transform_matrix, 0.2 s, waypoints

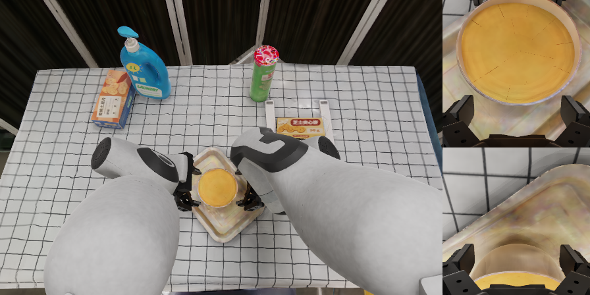R 429 -31 46, -5 50 -87, -99 -10 0, 81. L 417 89 47, 5 -50 -87, -100 -10 0, 82. Camera 227 -13 839, 38 5 -92, 10 -100 -2
right matrix: 0.090 -0.995 -0.047 0.429 -0.861 -0.101 0.498 -0.031 -0.500 -0.004 -0.866 0.046; gripper: 0.081
left matrix: 0.087 -0.995 0.048 0.417 -0.863 -0.100 -0.496 0.089 0.498 0.002 -0.867 0.047; gripper: 0.082

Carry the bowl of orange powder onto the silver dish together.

right matrix: 0.086 -0.995 -0.050 0.429 -0.866 -0.099 0.490 -0.031 -0.493 0.001 -0.870 0.046; gripper: 0.055
left matrix: 0.077 -0.996 0.052 0.416 -0.863 -0.093 -0.496 0.089 0.499 -0.006 -0.866 0.047; gripper: 0.055
